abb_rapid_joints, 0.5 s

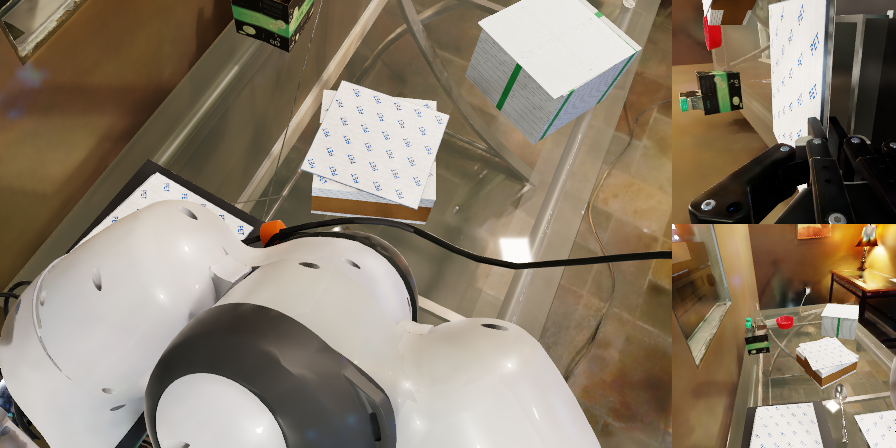R joints 27 61 49 -102 -102 75 60, 425 441 61, 79 -47 -39, -34 19 -92, 9. Camera 151 201 801, 45 -6 -89, -3 -100 6
MoveAbsJ [27.4,61.4,48.9,-102.2,-101.9,74.6,59.8], vmax, fine, tool0;
g_MoveTo 8.7;

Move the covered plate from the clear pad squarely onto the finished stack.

MoveAbsJ [28.2,57.8,48.6,-103.9,-101.9,70.3,59.6], vmax, fine, tool0;
g_MoveTo 0.0;
